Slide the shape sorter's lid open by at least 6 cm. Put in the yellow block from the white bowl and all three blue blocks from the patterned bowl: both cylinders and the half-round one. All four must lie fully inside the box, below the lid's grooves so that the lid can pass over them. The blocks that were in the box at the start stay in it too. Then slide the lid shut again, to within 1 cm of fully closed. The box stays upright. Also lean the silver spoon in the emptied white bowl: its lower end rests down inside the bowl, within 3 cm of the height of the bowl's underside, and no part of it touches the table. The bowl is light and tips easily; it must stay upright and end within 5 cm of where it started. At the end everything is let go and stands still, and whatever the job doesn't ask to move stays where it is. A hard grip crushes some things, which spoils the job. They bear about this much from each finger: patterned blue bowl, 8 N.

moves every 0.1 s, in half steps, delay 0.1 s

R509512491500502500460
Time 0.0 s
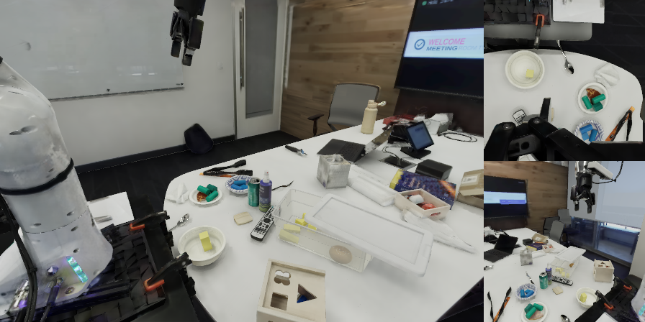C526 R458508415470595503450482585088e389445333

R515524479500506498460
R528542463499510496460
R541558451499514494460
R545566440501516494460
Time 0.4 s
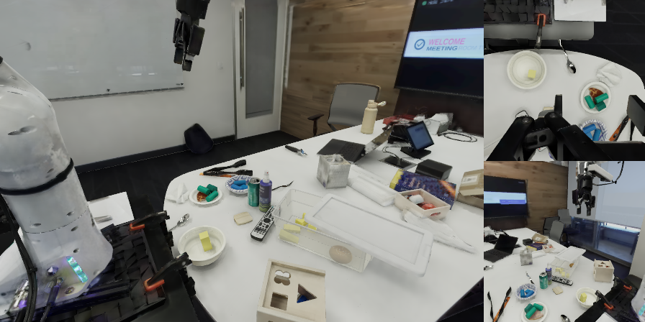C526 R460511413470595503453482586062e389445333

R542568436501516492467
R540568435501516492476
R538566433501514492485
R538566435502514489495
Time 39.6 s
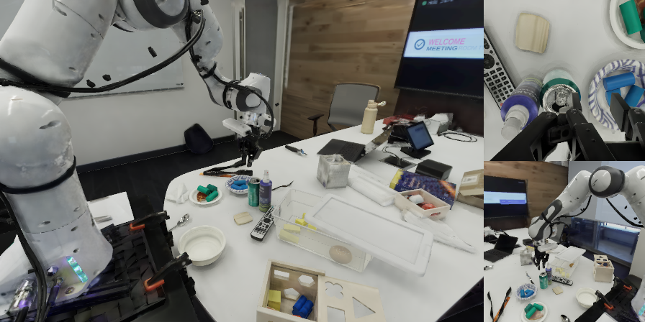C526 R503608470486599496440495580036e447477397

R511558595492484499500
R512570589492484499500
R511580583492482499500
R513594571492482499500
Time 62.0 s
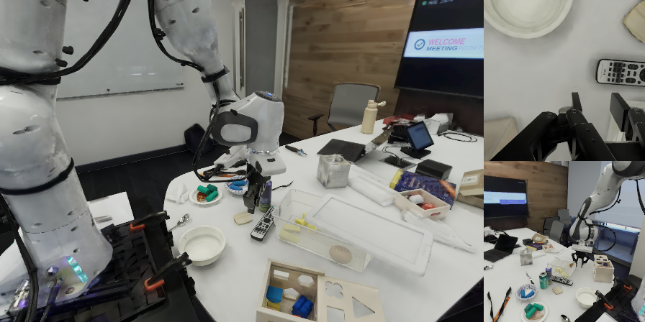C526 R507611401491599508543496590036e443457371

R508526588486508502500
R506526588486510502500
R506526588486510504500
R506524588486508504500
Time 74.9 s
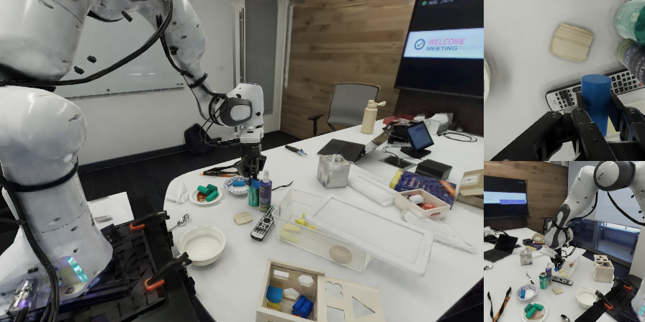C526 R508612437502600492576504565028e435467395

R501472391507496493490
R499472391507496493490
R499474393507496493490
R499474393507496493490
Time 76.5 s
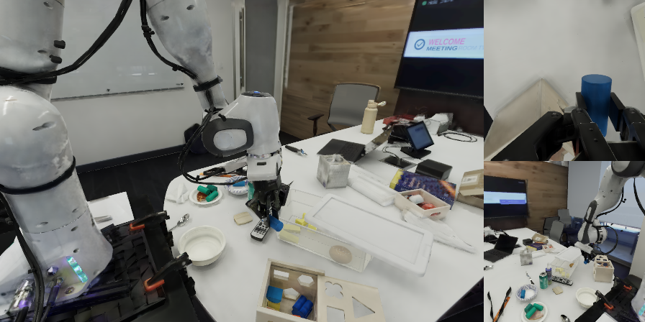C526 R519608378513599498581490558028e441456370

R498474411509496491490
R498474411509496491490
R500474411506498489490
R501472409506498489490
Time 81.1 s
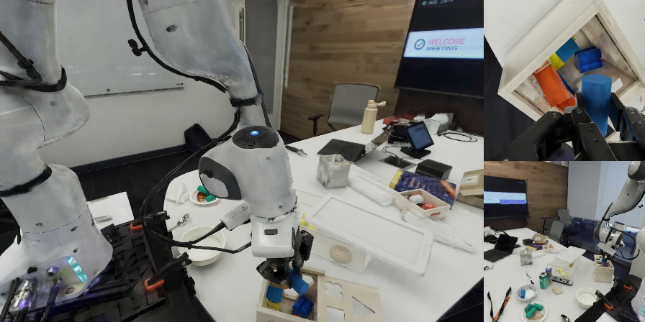C526 R526613338525597505581476553028e454460339

R527582504
R535596504
R541600503
R541590503
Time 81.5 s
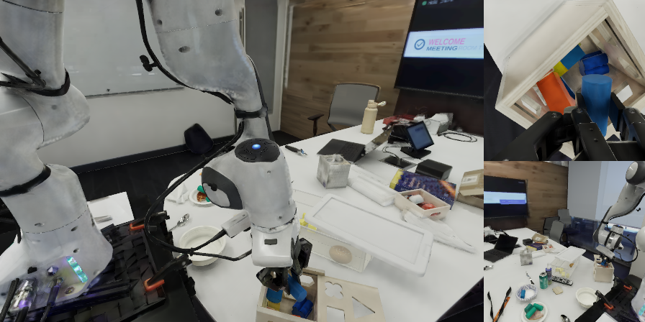C526 R527620339524597504582477553028e460464337

R539578504
R535566504
R531554505
R527548504
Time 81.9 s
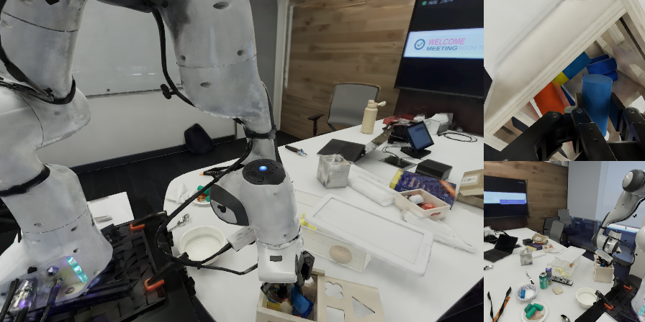C526 R529629339524597504582478552028e467472335

R525538504
R523536504
R521534505
R519536505
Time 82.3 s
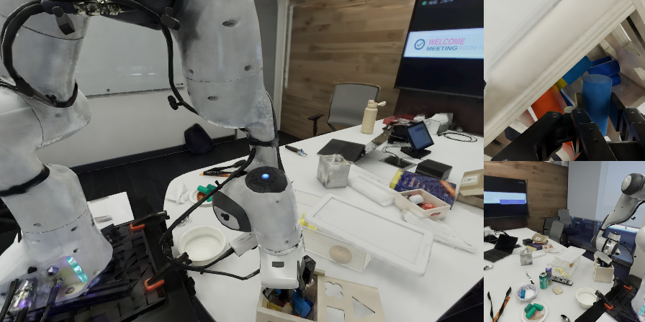C526 R530633339524597504582478552028e469475334

R519538505
R517534503
R517528503
R517524503
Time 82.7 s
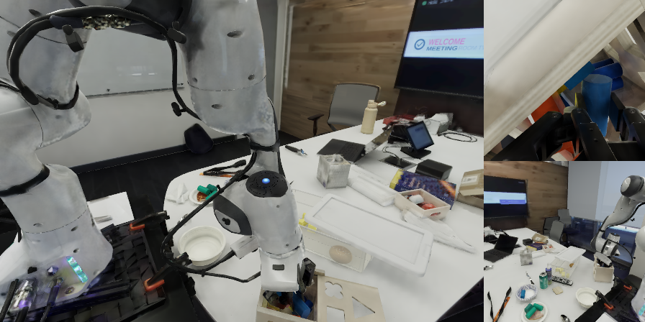C526 R530635339524597504582478552028e471477333

R517520503
R517518503
R516518501501498496514
R512518502502498498508
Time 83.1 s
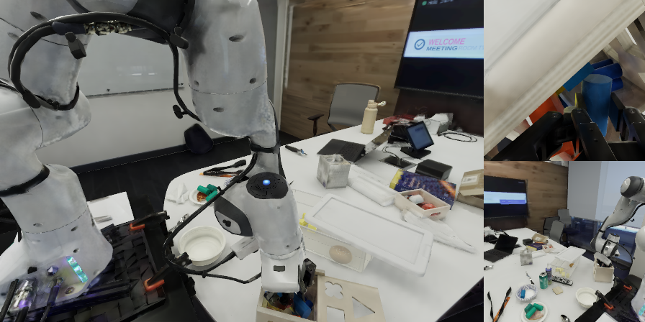C526 R531636340524597504582477553028e472479333

R508514499500498498508
R504510499
R502502502
R501498504
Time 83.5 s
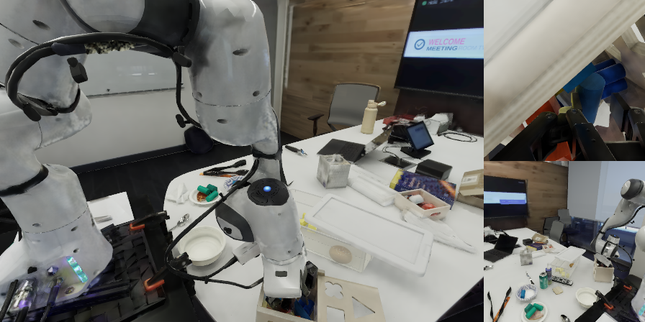C526 R532638339525597505581476553036e473481331

R501496504
R500496502
R500496502
R500496502
R500496502
R500496502
R500496502
R500496500
R500496500
R498496500
hold
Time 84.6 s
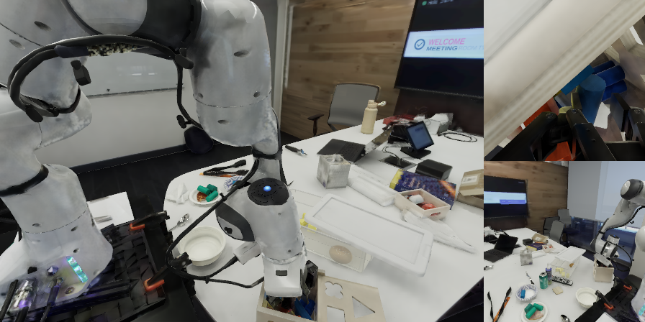C526 R533638340526597505581476554036e473481331

hold
R496498499
R496500499
R496500499
R495500497
R495500497
R495500497
R496500499
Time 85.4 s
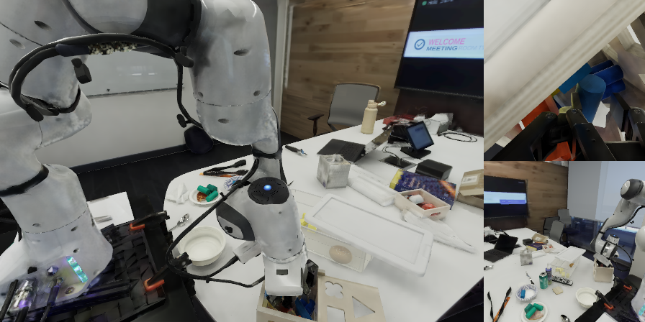C526 R533638340526597505581476554036e473481331

R496500499
R496500501
R496500501
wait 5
R492484501
R486468500
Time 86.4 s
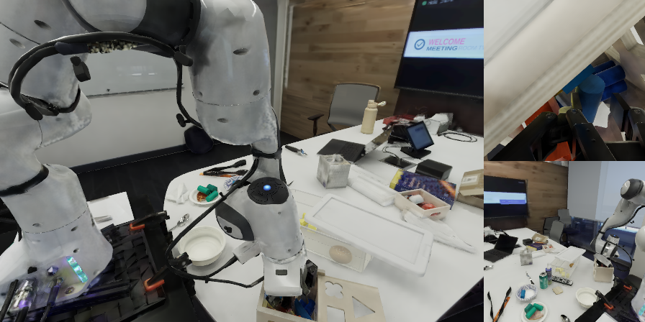C526 R532638340525597505581476554036e473480331

R482448499
R480436499
R482438501
R486446500502498502500
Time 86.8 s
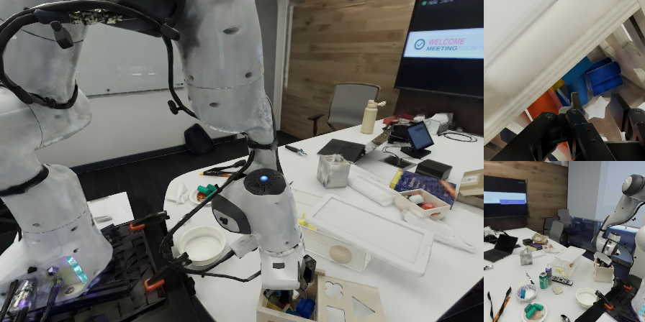C526 R531632339525597504581476554036e469476332

R485436508502494502500
R484426515502490502500
R481418531500486500500
R479414546500484500500
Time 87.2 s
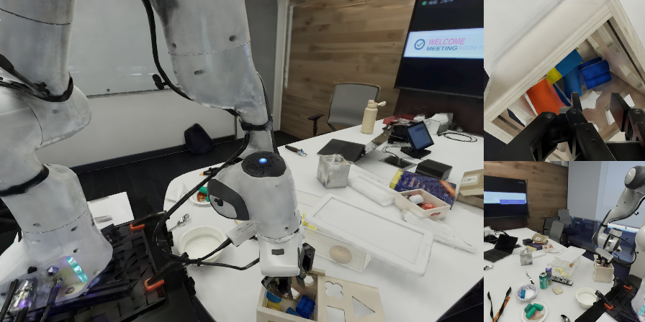C526 R529623341524597507579476556036e463467335

R474426565500482500500
R472440575500482500500
R473460581500484500500
R473474583500484500500
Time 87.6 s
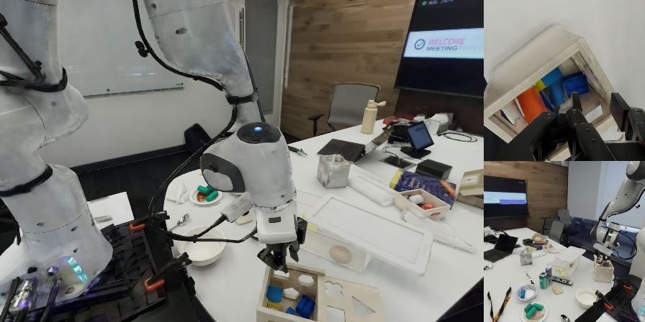C526 R526613351523597509574476563036e454459342

R477488583502484500500
R479494584502484500500
R483500586502486500500
R486504589502486500500
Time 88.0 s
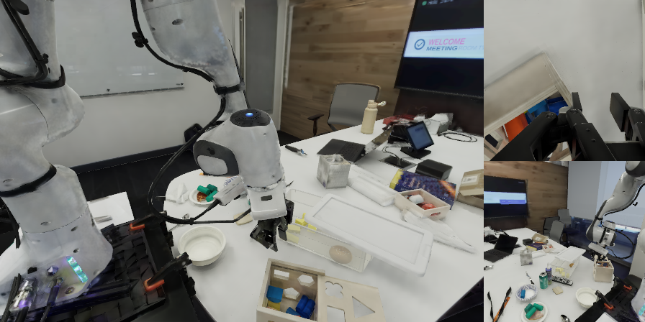C526 R521611364521597512568476569036e450456348

R487506593502484498500
R487508593502484498500
R489510593502484498500
R490512591502486498500
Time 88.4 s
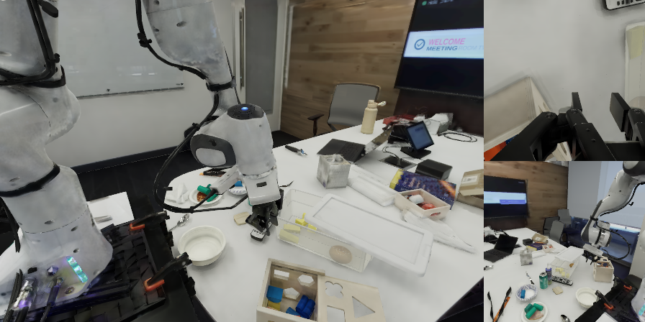C526 R518611378519597515562476574036e450456353

R493514592502486498500
R495518594502486498500
R499520595502486498500
R503520595502486498500
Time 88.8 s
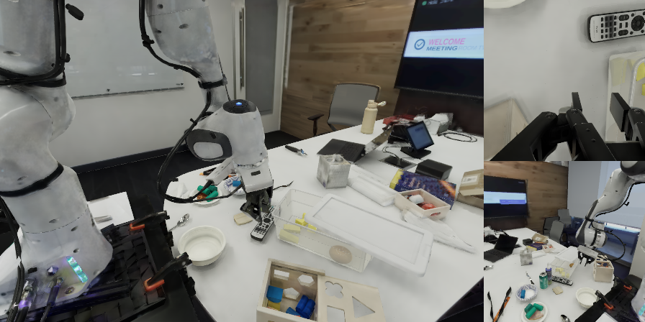C526 R513611391518597517556476579036e449457359

R507522596502486498500
R507522596502486498500
R506524598504484497500
R504526599504484499500
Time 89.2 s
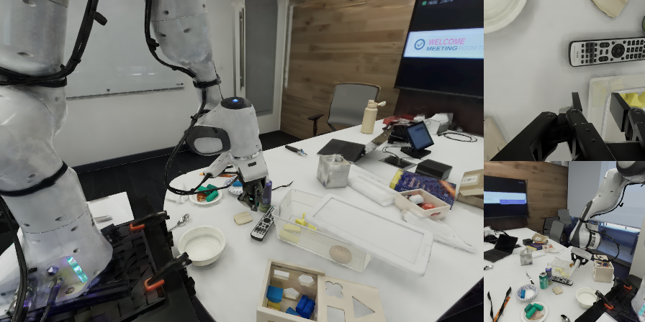C526 R510612405517597519549475583036e448458365

R504526599504484499500
R504526601502484500500
R504526603502484500500
R504526603502484500500
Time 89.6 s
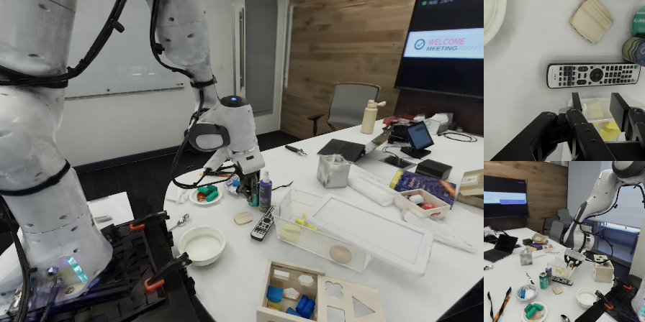C526 R507613419515597522543474587036e448460371

R504526603502484500500
R504528601502482500500
R506528600502482500500
R504530601502484500500
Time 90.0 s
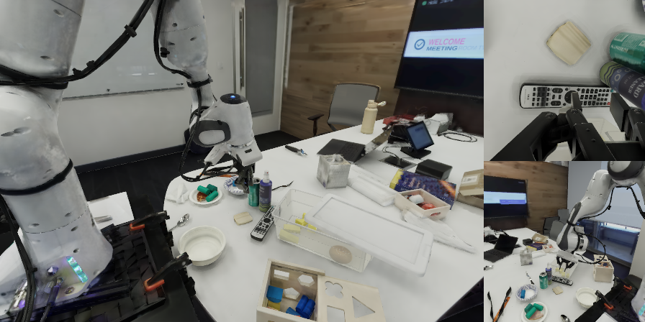C526 R504614433512596524535474590036e447462378

R504530601502484500500
R504532601502484498500
R504532603502482498500
R504532603502482500500
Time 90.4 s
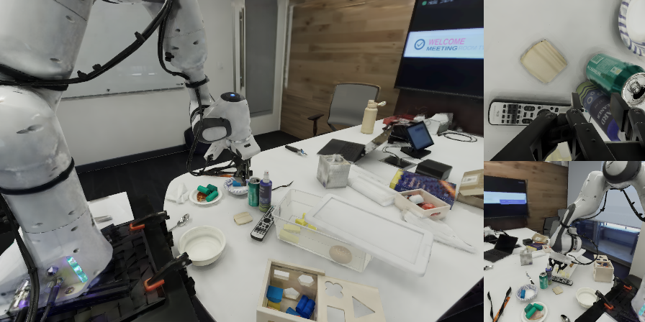C526 R501614447510596526528473592036e445465384

R504534603500482500500
R504534603500484500500
R504534603502484498500
R502534603502484498500
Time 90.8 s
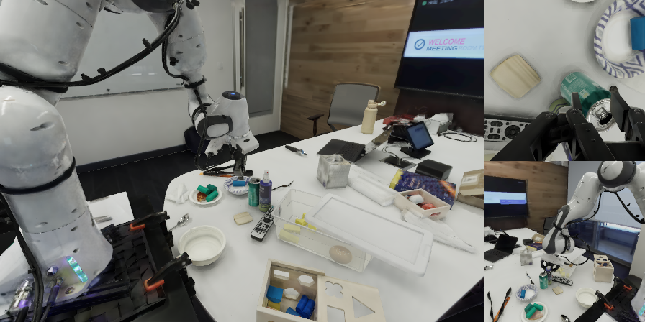C526 R498615461507596527520472594036e444469390

R502538603502484498500
R504540603502482500500
R506548602502482500500
R506554600502484500500
